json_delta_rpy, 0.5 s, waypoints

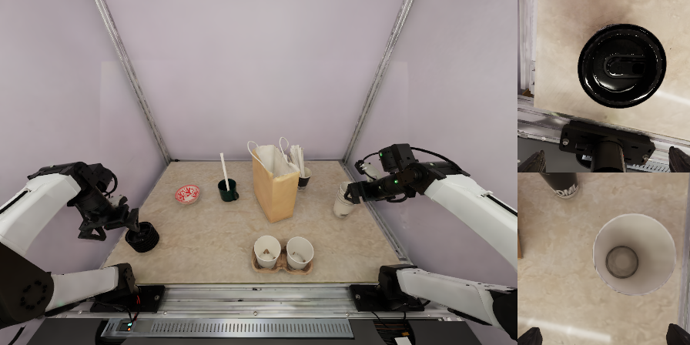R 262 -367 206, 52 11 -85, 17 -99 -2, 94. L 144 445 159, -1 0 -100, 30 -95 -1, 94. Camera -155 -4 663, 77 0 -64, 0 -100 0

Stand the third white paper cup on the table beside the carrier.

{"right": {"position": {"x": 29.7, "y": -16.9, "z": -7.7}, "rotation": {"roll": -1.1, "pitch": -2.8, "yaw": -6.4}}, "left": {"position": {"x": 0.0, "y": 0.0, "z": 0.1}, "grip": 1.00}}
